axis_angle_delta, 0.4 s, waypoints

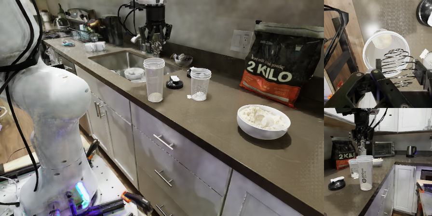R 471 172 236, 2 4 -100, 97 -24 0, 51. Camera -46 -477 432, 56 66 -51, 76 -65 -1

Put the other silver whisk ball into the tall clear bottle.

position: -1.2 0.1 -0.2; rotation: -0.75 0.27 -0.61 3.6; gripper: 1.1
